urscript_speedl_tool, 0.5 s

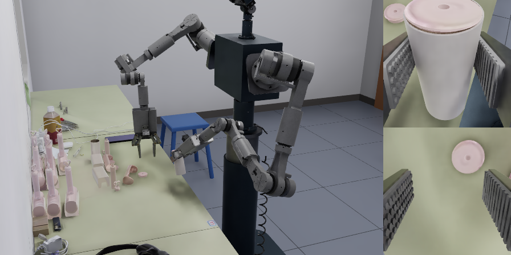R -187 752 1732, 3 100 -3, -99 3 -14, 51. L -54 736 1666, -48 65 59, 78 0 63, 41. Base. Camera 846, 0 34 94, 100 0 0

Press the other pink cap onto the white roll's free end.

speedl(in_tool([0.000, 0.016, 0.024, -0.02, -0.04, 0.01]), a=5) # right
rq_move(86) # right
speedl(in_tool([0.000, 0.000, 0.000, 0.00, 0.00, 0.00]), a=5) # left
rq_move(160) # left
set_base([0.000, 0.000, 0.000])
